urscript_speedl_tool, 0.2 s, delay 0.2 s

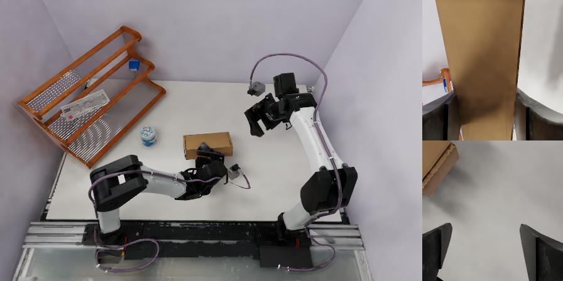R 213 759 531, -37 84 40, 73 0 68, 80. L 14 861 478, 22 34 91, 2 93 -36, 50. Camera 969, 4 85 52, 100 -5 0

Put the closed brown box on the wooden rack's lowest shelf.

speedl(in_tool([0.000, 0.000, 0.000, 0.00, 0.00, 0.00]), a=5) # right
rq_move(22) # right
speedl(in_tool([-0.012, -0.011, -0.007, 0.01, -0.03, -0.01]), a=5) # left
rq_move(166) # left
